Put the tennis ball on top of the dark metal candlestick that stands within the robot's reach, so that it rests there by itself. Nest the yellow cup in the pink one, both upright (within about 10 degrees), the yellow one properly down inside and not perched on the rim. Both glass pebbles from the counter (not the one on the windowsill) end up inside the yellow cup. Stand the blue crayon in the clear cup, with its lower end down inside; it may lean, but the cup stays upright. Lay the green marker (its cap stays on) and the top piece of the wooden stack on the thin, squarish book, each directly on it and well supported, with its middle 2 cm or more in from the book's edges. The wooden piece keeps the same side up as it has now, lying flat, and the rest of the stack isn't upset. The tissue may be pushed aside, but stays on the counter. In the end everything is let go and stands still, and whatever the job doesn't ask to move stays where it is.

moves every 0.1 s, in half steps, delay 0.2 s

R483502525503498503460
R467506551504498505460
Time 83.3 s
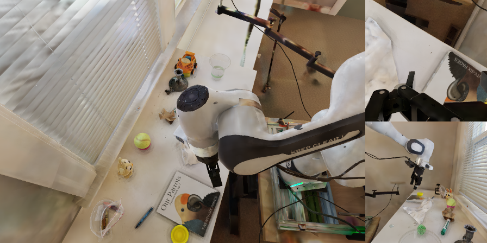C563 R527669288525595483514479403088e626573306

R454508570505496509460
R441508583507496508468
R436506587508494510478
R435506583508494510488
R433506584508494510500
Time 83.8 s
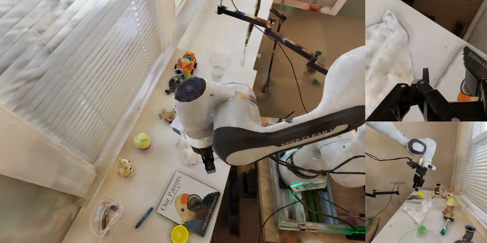C563 R522670296521597485515482403049e624574306

R434504586508494510500
R435504583507494508500
R434504586507492508500
R433504588508492510500
R434506586508492510500
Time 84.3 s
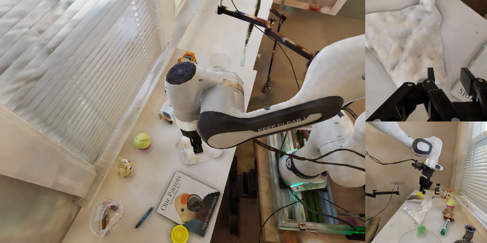C563 R513672311516598489518486403042e617574307

R432506586508494510500
R433506588510494509500
R434504586510494509500
R433504588508492510500
R434504587508492510500
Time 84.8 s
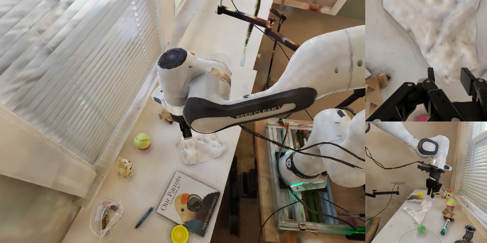C563 R502674327509599494522492403042e609575309

R438504584507494508500
R450502565506494506500
R455502555506494504500
R457500548506494504500
R460498545506496504500
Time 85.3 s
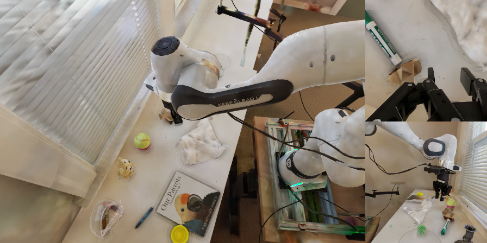C563 R494675339505600497524496403042e603577311

R464498544506496504500
R469498540506496504500
R472498537504496505500
R475498532504496505500
R477498531503496503500
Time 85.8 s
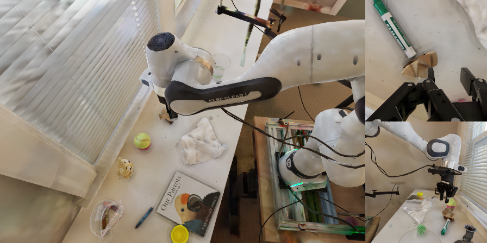C563 R490676344503600499525498403042e599578312

R476496529503496503500
R477496527
R480496522
R483496518
R486496515
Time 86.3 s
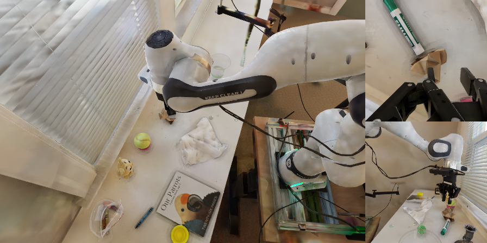C563 R488676348502600500526499404042e597579312

R485496513
R487496513
R487496513
R489496512
R492498509
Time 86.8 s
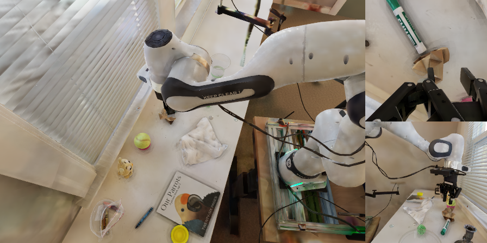C563 R487676348501600500527500404042e597579312

R497500503
hold
hold
hold
hold
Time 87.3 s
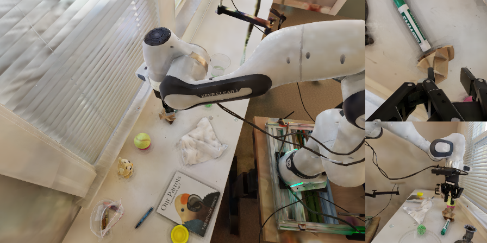C563 R486676350501600500527500404042e595580313

R499516498
R498532501
R498542501
R502546499
R504542499
R506532498
R508526497
R507522496
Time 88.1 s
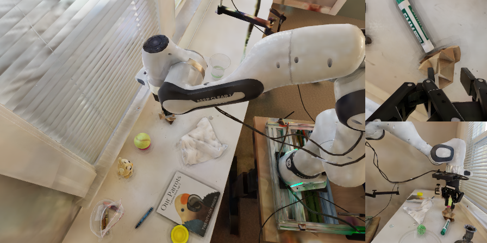C563 R485682351501600501528501404042e593581313

R507522496
R507524496
R507518496
R507514496
R509508495
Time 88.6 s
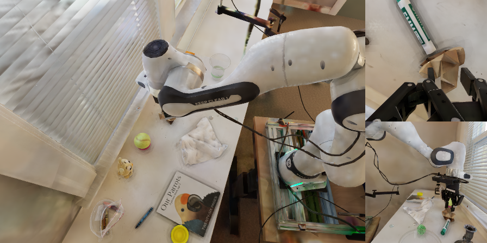C563 R484686351501600502528501404042e591582313

R508504493
R508504493
R508504493
R508502493
R506500494
R506498494
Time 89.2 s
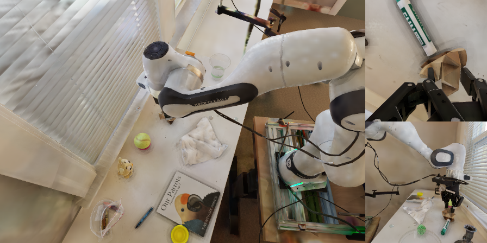C563 R485687351501600502528501404042e591582313

R504494494
R505494496
R503494497
R502496499
hold
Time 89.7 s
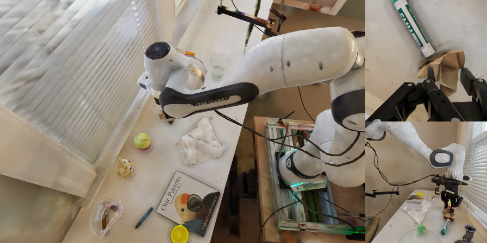C563 R485687350501600501527500404042e591582313

hold
hold
R500502500500500500460
R498502501500500500460
R498502501500500500461
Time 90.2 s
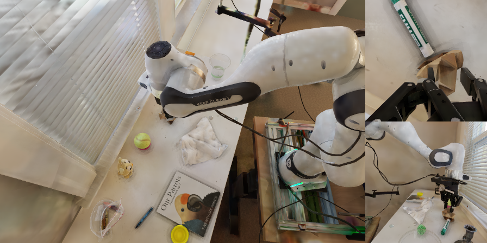C563 R486687350501600500527500404040e592581313

R498500501500500500472
R498500501500500500479
R498500501500500500479
R499468498500502500479
R499436496
R504426473500508500490
R511428452499514498490
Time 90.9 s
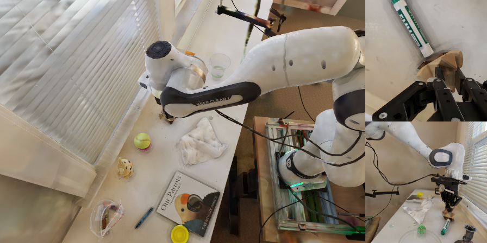C563 R485686350500600500527500404020e593581313

R518446427501520497490
R523462410503522495490
R529474404503524495490
R531484428504518494490
R535488434504518494490
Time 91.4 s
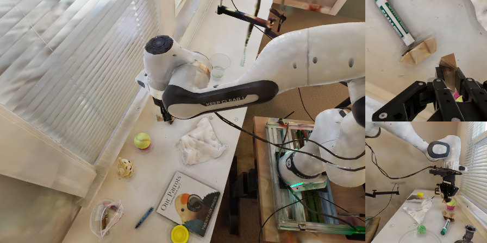C563 R485675338498600499519499402020e599579311

R537490433504520494490
R537488422504524494490
R532490439504520494490
R533490434504520494490
R534492432504520494490
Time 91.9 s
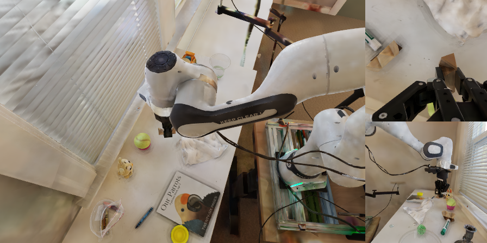C563 R488674323498600498509498400020e604577308

R535494421506522494490
R530494437507518496490
R531496435507520496490
R532498432505522496490
R531498424505524496490
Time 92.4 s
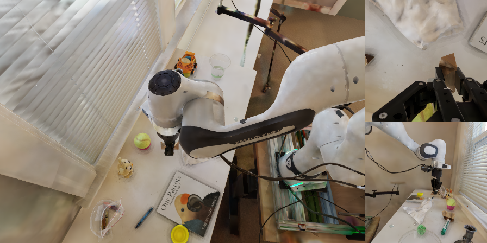C563 R491673310499600498500498400020e607576306

R527498442505518496490
R526500439506518498490
R526504434506520498490
R527506423506524498490
R522504440506520498490
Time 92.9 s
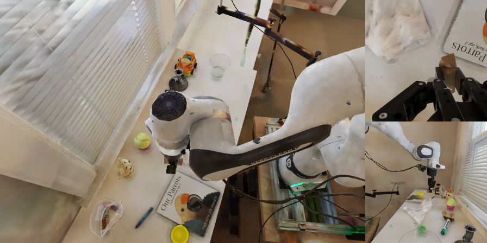C563 R494673296500600498489498401020e610575304

R519508437504520501490
R518512435504522501490
R519516426504524501490
R518512439504518501490
R515520438504520501490
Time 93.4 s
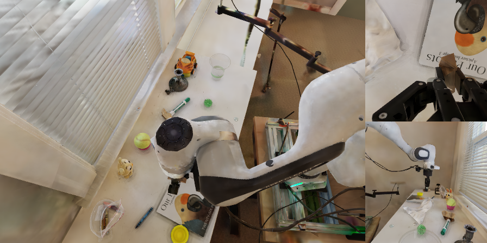C563 R498676280501600499477499403020e611575302

R514526436504522501490
R516534427504524501490
R511530444504518499490
R507540451504518499490
R502546461504518499490
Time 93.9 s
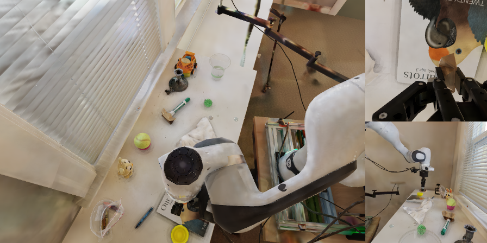C563 R502679266501600499467499406020e610575300

R499550466504518499490
R499546471504514499490
R497542480504512501490
R496536489504510501490
R496532495504508501490
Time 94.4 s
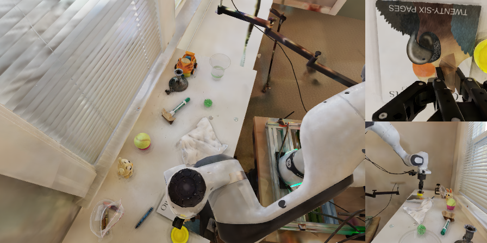C563 R503686260501600498461499408020e608576299

R496530499504506501490
R496528499504506501490
R496528499506506500490
R496526499506506500490
R495522497506504500490
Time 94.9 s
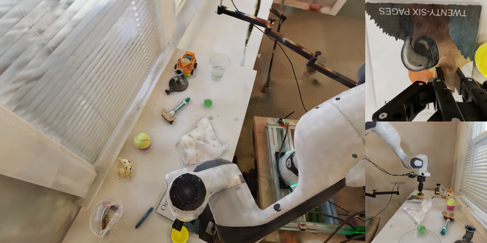C563 R503690259501600498458498409020e606576298

R495518497504504499490
R496512499
R496510499
R496508499
R496506499
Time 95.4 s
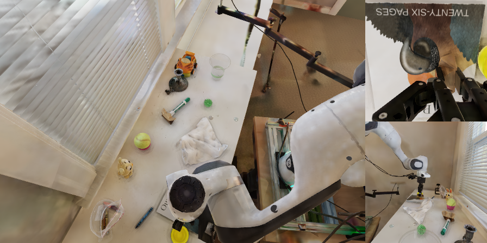C563 R503693259501600499457499410020e605577298

R494506500
R494504500
R494502500
R494498500
R494496500
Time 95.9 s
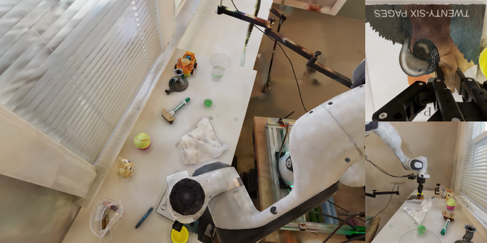C563 R503694259501600500456500410020e604577298

R496496499
hold
hold
hold
hold
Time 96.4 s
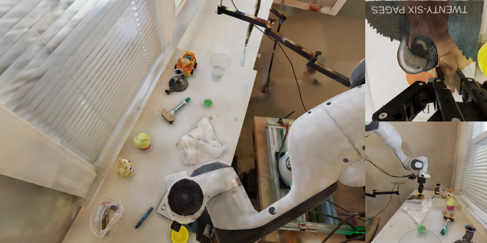C563 R502694259501600500456500410020e603577298

hold
hold
hold
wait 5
R500500500500500500520
R500500500501500502520
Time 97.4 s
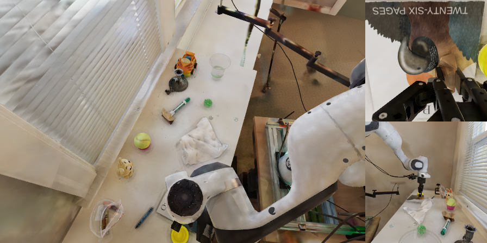C563 R502694259501600500456501410020e603577298

R500500500501500502520
R500500500500500500511
hold
hold
hold
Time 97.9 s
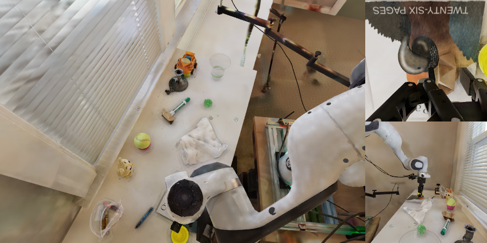C563 R502694259501600500456501410040e603577298

hold
R500472500499508498500
R500446500499516496500
R494442502496530493500
R492446501493540492500
R486460503488548489500
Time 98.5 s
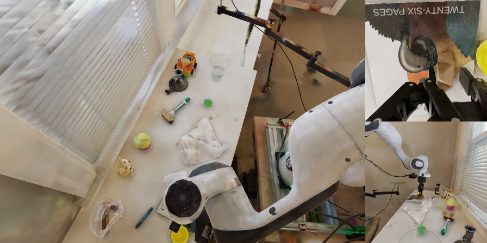C563 R502691259502600501452502412039e604577298

R484474503487552487500
R478484503485552488500
R473492501485552488500
R468496500485552488500
R468500498485554488500
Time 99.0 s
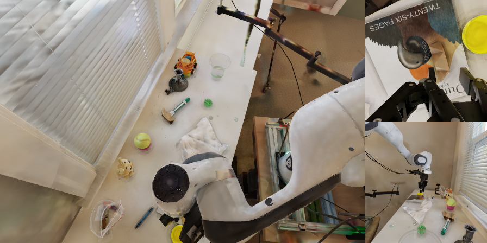C563 R499684260506600494428500430039e603577298

R466500499484554489500
R466500499482554489500
R466500499482552491500
R466500499482552491500
R463502498481554494500
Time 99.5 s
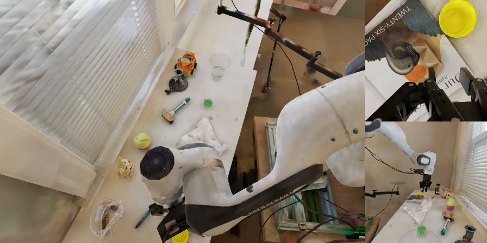C563 R493683261508598483408501460039e599578299

R461502498482554496500
R458504499481554500500
R458506501482554502500
R460508501482556502500
R463510504482556502500
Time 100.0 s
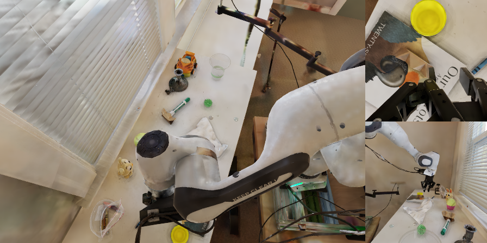C563 R487682261504596471400501492039e597579300

R466512505482556504500
R469512508482556504500
R470512510483556506500
R472512511485556505500
R482510510489540506500
